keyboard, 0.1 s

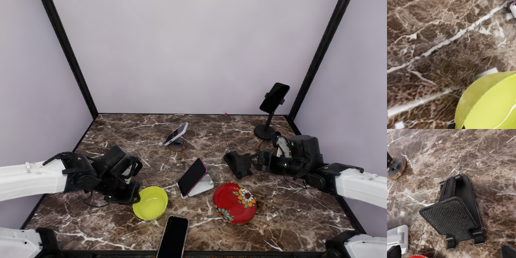R 255 542 449, -44 58 68, 88 45 18, 89. L -184 589 318, 36 92 18, 92 -31 -24, 4. Camera 660, 1 65 76, 100 -1 0

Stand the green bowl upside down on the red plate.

R> a10 r8 s7 i1 q2 j4 x7 L> d10 r10 k1 q1 l4 x4
